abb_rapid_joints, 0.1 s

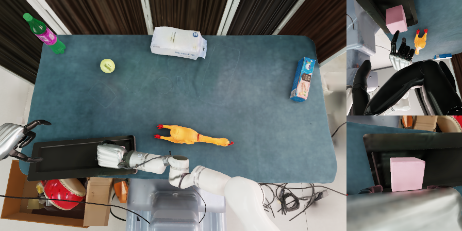R joints 91 -115 26 -52 -110 22 -16, 354 244 113, 6 19 -98, -4 98 19, 81, tips -21 77 135, -30 146 143, -31 76 88, -43 82 70, -59 83 59. L joints -31 -39 8 -71 109 69 -66, 378 426 265, -6 -76 -65, 97 -20 15, 104, tips 31 65 137, 45 159 139, 41 79 87, 54 82 72, 65 80 56. Camera 300 -8 899, 25 2 -97, -1 -100 -2
T_ROB_R: MoveAbsJ [90.7,-114.7,26.0,-51.8,-110.2,21.9,-15.9], vmax, fine, tool0;
T_ROB_R: g_MoveTo 81.3;
T_ROB_R: Set_thumb [-21.0,76.7,134.6];
T_ROB_R: Set_index [-30.3,145.8,143.0];
T_ROB_R: Set_middle [-31.1,75.7,87.9];
T_ROB_R: Set_ring [-43.3,82.3,70.4];
T_ROB_R: Set_little [-59.5,83.3,58.5];
T_ROB_L: MoveAbsJ [-30.6,-39.0,8.5,-71.3,109.0,68.7,-66.0], vmax, fine, tool0;
T_ROB_L: g_MoveTo 104.0;
T_ROB_L: Set_thumb [31.4,65.2,136.9];
T_ROB_L: Set_index [45.0,158.9,139.5];
T_ROB_L: Set_middle [40.9,78.9,86.6];
T_ROB_L: Set_ring [53.6,82.4,71.7];
T_ROB_L: Set_little [65.1,79.5,55.9];

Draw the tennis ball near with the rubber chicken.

T_ROB_R: MoveAbsJ [86.6,-111.2,26.7,-57.5,-109.7,21.3,-17.9], vmax, fine, tool0;
T_ROB_R: g_MoveTo 90.7;
T_ROB_R: Set_thumb [-21.1,76.0,135.0];
T_ROB_R: Set_index [-30.2,146.7,142.9];
T_ROB_L: MoveAbsJ [-31.4,-38.6,8.2,-73.3,108.4,67.1,-64.8], vmax, fine, tool0;
